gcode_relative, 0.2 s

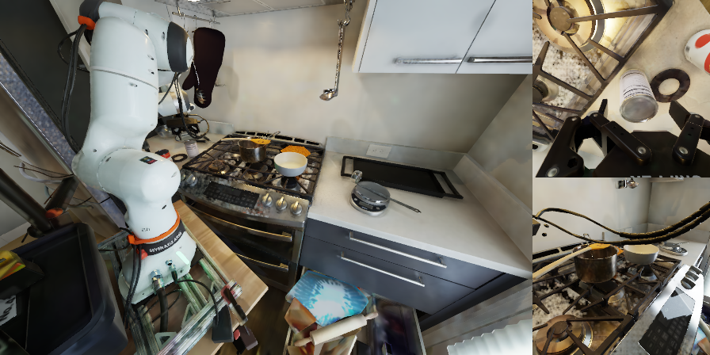R 371 567 155, 12 21 -97, -84 54 1, 89. Camera -13 -456 570, 58 56 -59, 68 -73 -2

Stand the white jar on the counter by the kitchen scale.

G91 G1 X-0.9 Y7.5 Z-4.3 A0.0 B0.1 C1.1 S88.6
